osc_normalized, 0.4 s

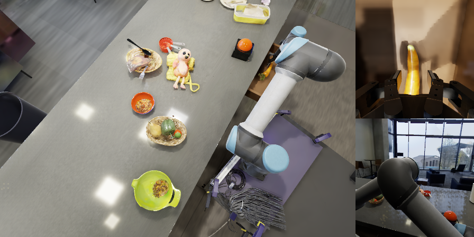R 114 -719 -88, 0 15 -99, -100 3 0, 44. Camera 321 271 1048, 15 -26 -95, -87 -50 0

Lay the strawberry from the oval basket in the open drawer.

[-0.002, -0.037, 0.261, 0.000, 0.000, 0.000, -0.04]
